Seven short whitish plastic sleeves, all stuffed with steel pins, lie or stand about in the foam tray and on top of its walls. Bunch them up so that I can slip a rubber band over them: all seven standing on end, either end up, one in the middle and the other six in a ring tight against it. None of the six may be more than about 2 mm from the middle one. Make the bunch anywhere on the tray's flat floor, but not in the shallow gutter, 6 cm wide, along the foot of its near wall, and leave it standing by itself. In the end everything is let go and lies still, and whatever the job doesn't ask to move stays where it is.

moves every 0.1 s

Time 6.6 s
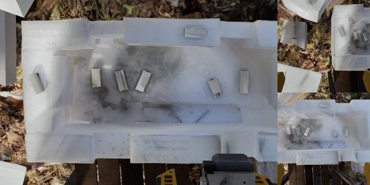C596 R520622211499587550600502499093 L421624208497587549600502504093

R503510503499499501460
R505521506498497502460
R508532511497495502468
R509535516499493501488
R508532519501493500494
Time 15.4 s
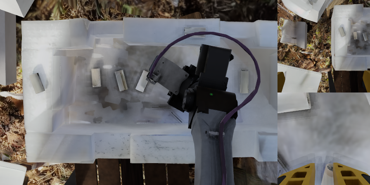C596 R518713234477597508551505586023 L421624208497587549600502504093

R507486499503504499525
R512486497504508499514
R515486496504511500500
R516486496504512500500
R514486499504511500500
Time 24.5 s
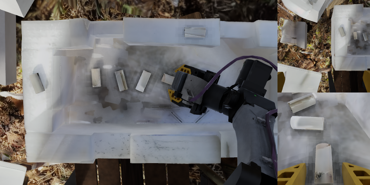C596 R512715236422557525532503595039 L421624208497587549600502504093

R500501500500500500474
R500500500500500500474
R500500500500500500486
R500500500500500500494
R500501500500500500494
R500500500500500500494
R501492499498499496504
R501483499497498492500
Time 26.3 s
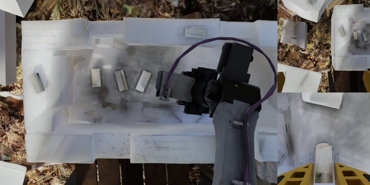C596 R518712231461592498516508598019 L421624208497587549600502504093

R525477512500494466500
R525477512501494466500
R526477513502494465500
R527477514502494464500
R528477515503494464500
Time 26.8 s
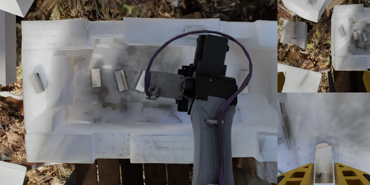C596 R522712232488599492508509599019 L421624208497587549600502504093

R531478516504494463500
R533479516505494462500
R534480517506494462500
R530482519507494462500
R527483519507494463500
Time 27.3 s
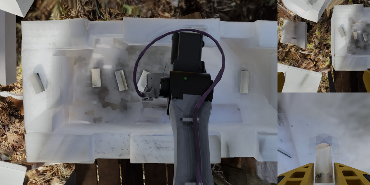C596 R529710233527596491499509600020 L421624208497587549600502504093

R526487519508494466500
R525490519508495469500
R524493517508496473500
R521495516507498479500
R518495514506498484500
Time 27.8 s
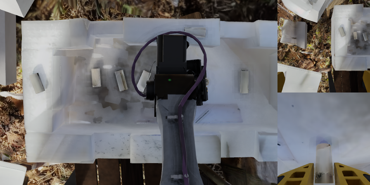C596 R535710235548588496496507600020 L421624208497587549600502504093

R516495514506499487500
R515496513506499489500
R514496511505499490500
R512495511505499491500
R510495510504499492500
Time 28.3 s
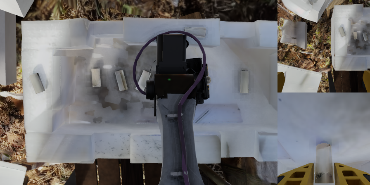C596 R536710236551586498495505600020 L421624208497587549600502504093

R510496510504499492500
R510495509504499492500
R510495509504499492500
R509495508504499493500
R507495506503500494500
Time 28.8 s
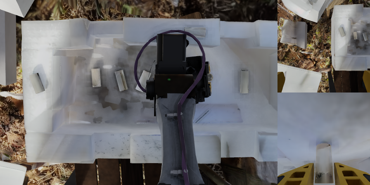C596 R538710238554584501494503600020 L421624208497587549600502504093

R505496504502500496500
R503496502
R501497501
R500498500
hold
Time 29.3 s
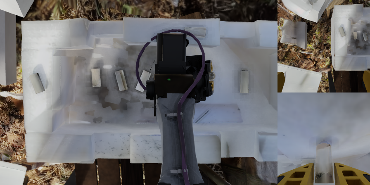C596 R539709239557582502494501600020 L421624208497587549600502504093

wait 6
R499501499
R499503498
R498503498
R499503500
R499501502501500500518
R499501502501500500518
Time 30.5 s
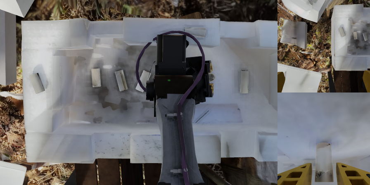C596 R539710238557582501494502600025 L421624208497587549600502504093

R499501502501500500512
R499501502
R499501502
hold
R496493501
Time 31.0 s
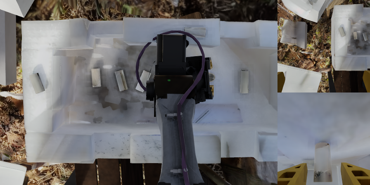C596 R539710238557582502494502600036 L421624208497587549600502504093

R493485500
R488475499500502502500
R482464498500504503500
R480464496501511507500
R480468494503517511500
R481475489503522514491
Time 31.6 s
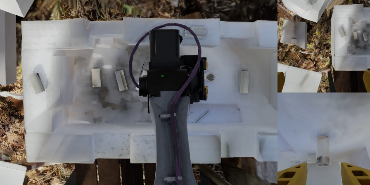C596 R534705237553584497503502600035 L421624208497587549600502504093

R480482483502525516491
R479483482502526516495
R478483483503527517500
R479483484504528517500
R479482485506528517500
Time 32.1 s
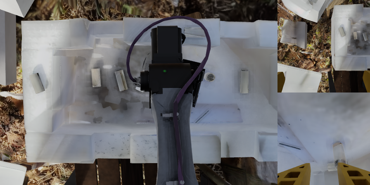C596 R528704232537592486531503595028 L421624208497587549600502504093

R478481487507528516500
R477480488508528515500
R477482488508528515500
R477486486507528515500
R477488486507529515500
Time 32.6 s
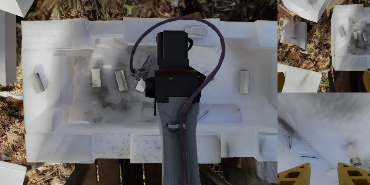C596 R522702229522597486555500584028 L421624208497587549600502504093

R477488489508529514500
R476488494510529513500
R477488500512529513500
R476489505514529512500
R476490508515528511500
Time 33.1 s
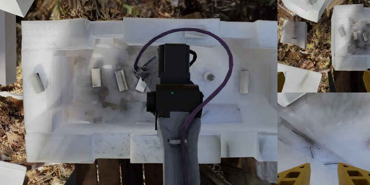C596 R515703224506599489580502560028 L421624208497587549600502504093

R476491510515528510500
R477491512516529510500
R476492515516528509500
R475493516516528508500
R475493518517528507500
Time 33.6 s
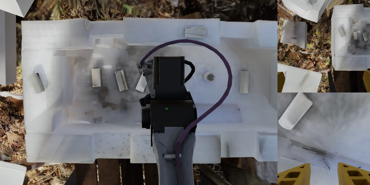C596 R510705225500600499594500534028 L421624208497587549600502504093

R476493518517528507500
R477493519518529506500
R479492521518529505500
R480492522518529504500
R481492522518529503500
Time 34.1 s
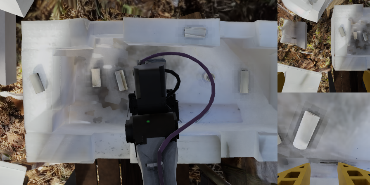C596 R501708227500599513600500500028 L421624208497587549600502504093

R484493522518528502500
R487493521516525501500
R490493520515522501500
R493491518512516501500
R494494514510514500500
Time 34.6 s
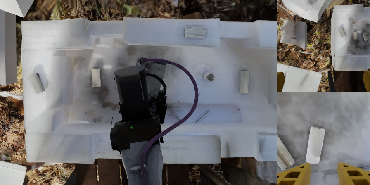C596 R497710231505597524597501476028 L421624208497587549600502504093

R494496513509513500500
R493499512509513500500
R492502511508514500500
R494503508506512500500
R496503506505508500500
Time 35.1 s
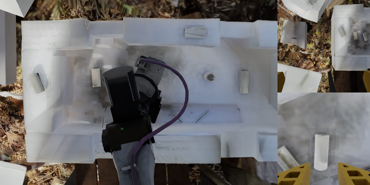C596 R496710234510595529594501465028 L421624208497587549600502504093

R498501506504505500500
R498500505503503501500
R497500504502502501500
R497501504
R497501503
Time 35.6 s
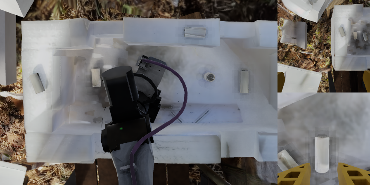C596 R496710234511595531592502461028 L421624208497587549600502504093

R498500503
R498499502
hold
hold
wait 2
R502507503501501500500
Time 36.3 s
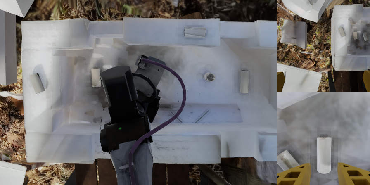C596 R495710235510594532592503461028 L421624208497587549600502504093

R504514505501502500500
R505518506
R506517506501503500500
R505509505501503500500
R504503505502502500500
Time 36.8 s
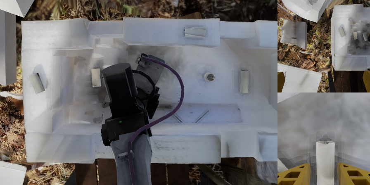C596 R495716236511595531592502460028 L421624208497587549600502504093

R504500504
R504500504
R504501502
R504502501
R504502500
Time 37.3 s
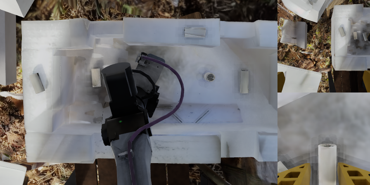C596 R495716237511594532592503460028 L421624208497587549600502504093

R504502500
R504501500500502500484
R505501500500502500484
R504501500499501500491
R504501499499501500493
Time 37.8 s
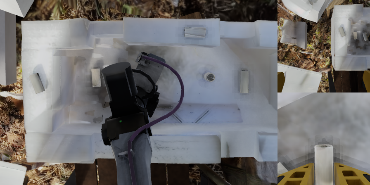C596 R495716237511594533591503459020 L421624208497587549600502504093

R503501499499501500493
R503501499499501500493
R502498499499507500490
R501496498499514500490
R501496498499521500490
R500496498499524499490
R500496498499526499490
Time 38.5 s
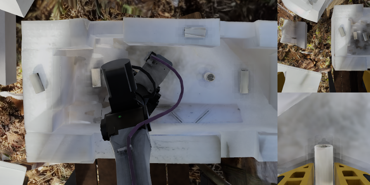C596 R497716238516594531583505444020 L421624208497587549600502504093

R498496496498527499490
R497497494498527499490
R498497493497527499490
R498497491497527499490
R498497491497527499490
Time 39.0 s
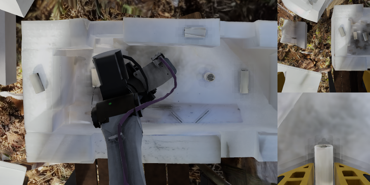C596 R497716240525594525557506418020 L421624208497587549600502504093

R498496490497527499490
R498496489496527499490
R499497488496527498490
R499497488496527498490
R499499486495526498490
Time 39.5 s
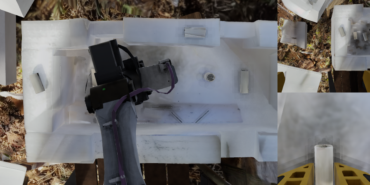C596 R497716241530594516526508404020 L421624208497587549600502504093

R499501485494524498490
R499501484494517498490
R499501483493510498490
R499501482493504498490
R499501482492501498490
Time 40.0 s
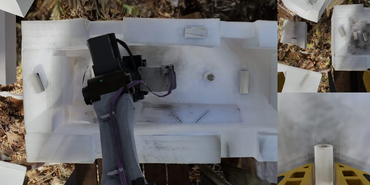C596 R497716242532594512508511401020 L421624208497587549600502504093

R498501482492500498490
R499501482491499498490
R499501484492499498521
R499501487493499499521
R499500491496499500515
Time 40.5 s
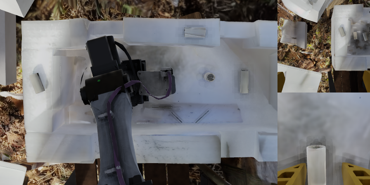C596 R497717238534594506508503400039 L421624208497587549600502504093

R499498497
R498497501
R498497501
R500496502501500508500
R501494503501500515500
R502494503501500521500
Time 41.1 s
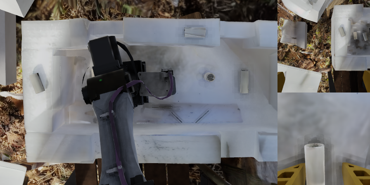C596 R497718237529596503507501400039 L421624208497587549600502504093

R503492504501499525500
R502493505502498526500
R499493508504497527500
R497493508505497527500
R497494508505497527500
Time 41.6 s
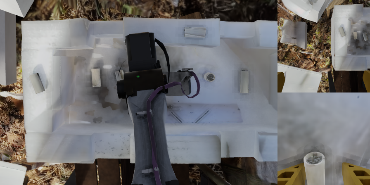C596 R498718236499600498504498400039 L421624208497587549600502504093

R497495508505497527500
R498495508505497526500
R496496507505497520500
R494497507505497513500
R493498506504497508500
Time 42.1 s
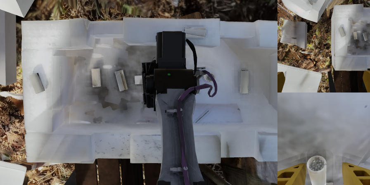C596 R499716236478598498504499400039 L421624208497587549600502504093

R494499506504498505500
R496499506504498504500
R497500506504498503500
R499500506504499503500
R500500505503499502500
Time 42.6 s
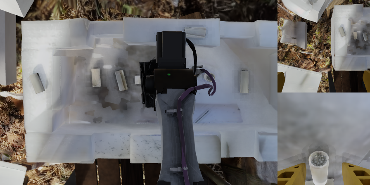C596 R497716237475597499506501400039 L421624208497587549600502504093

R501501503
R500501502
hold
hold
R501501499
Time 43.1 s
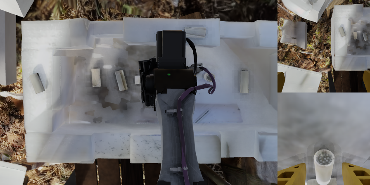C596 R497716238474596501507503400039 L421624208497587549600502504093

R501501498
R501501499
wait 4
R501502501
R501501501
hold
R500501501500500499474
R500501501500500499474
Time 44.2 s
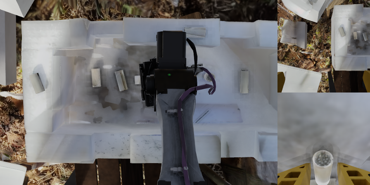C596 R497716238474596501507502400028 L421624208497587549600502504093

R500501501500500499486
R500501501500500499494
R500501501500500499494
R500501501500500500494
R502492501500500496504
R505483501501499492500
R511479500501499484500
R517475498502499477500
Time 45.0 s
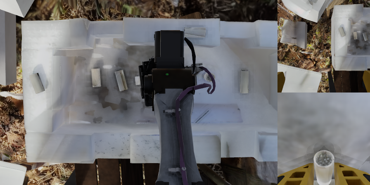C596 R497715238479598500508502400020 L421624208497587549600502504093

R524473497503499472500
R529472496503500469500
R529473495503500469500
R528475493503500469500
R527476491504500469500
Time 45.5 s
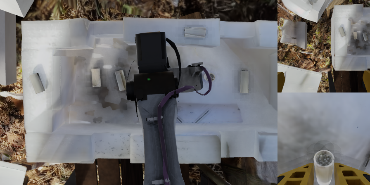C596 R506713238511599503513502401020 L421624208497587549600502504093

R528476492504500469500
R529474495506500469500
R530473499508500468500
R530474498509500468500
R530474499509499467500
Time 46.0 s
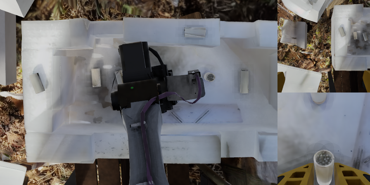C596 R515712234543590506517498401020 L421624208497587549600502504093

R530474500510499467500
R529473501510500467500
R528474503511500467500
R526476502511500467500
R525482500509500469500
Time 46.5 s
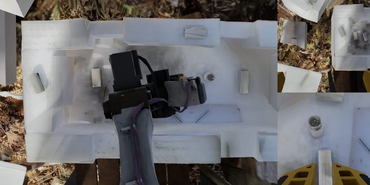C596 R524707234570570514518501402014 L421624208497587549600502504093

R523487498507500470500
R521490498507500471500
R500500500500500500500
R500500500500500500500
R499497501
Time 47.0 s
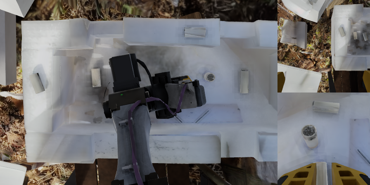C596 R528710233579560514518499402014 L421624208497587549600502504093

R501492502
R501492502
R494492503504499497528
R487491503506498496528
R488491503506498496515
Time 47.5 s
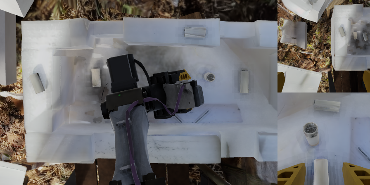C596 R526709234578560516520501402041 L421624208497587549600502504093

R489495503505499495500
R494498501503500495500
R496501501503501494500
R496499502503500494500
R497497502503500495500
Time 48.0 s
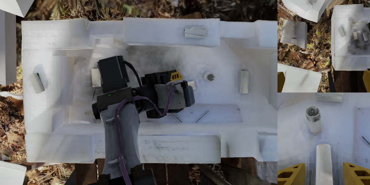C596 R522713234578560517520502402041 L421624208497587549600502504093

R499495503503500495500
R499496503503500495500
R499497504503500495500
R499495503502499495500
R500492503503499495500
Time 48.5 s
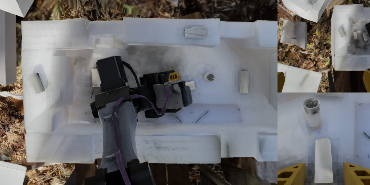C596 R521715233579559517520502402041 L421624208497587549600502504093

R501490504503499495500
R501490504503500495500
R501490504503500495500
R501490504503499495500
R501492502502499496500
R501494500501500497500
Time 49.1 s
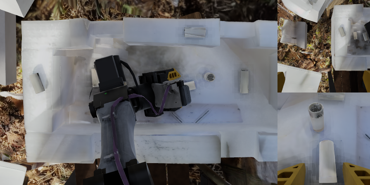C596 R521714235580557519520504402041 L421624208497587549600502504093

R501496499
R501497499
R501498499
R500498499
hold
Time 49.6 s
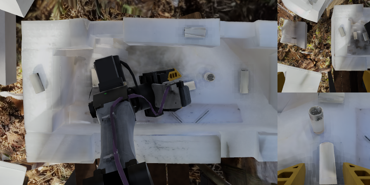C596 R522713235581555519520504402041 L421624208497587549600502504093

hold
hold
hold
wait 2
R498504500
R497509499
